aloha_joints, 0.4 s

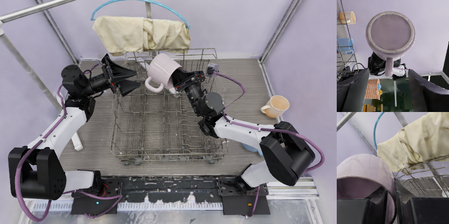R joints 40 86 44 66 15 32, 366 -25 340, 84 38 39, 54 -61 -58, 10. L joints -4 77 51 34 62 -95, 315 116 349, 40 -91 5, -5 4 100, 66. Camera -112 -6 856, 50 1 -87, -1 -100 -1
[-0.075, 1.338, 0.882, 0.586, 1.089, -1.650, 0.75, 0.698, 1.502, 0.764, 1.153, 0.255, 0.564, 0.11]

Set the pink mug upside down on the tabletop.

[-0.159, 1.365, 0.901, 0.610, 1.093, -1.613, 0.74, 0.698, 1.505, 0.762, 1.142, 0.254, 0.563, 0.00]
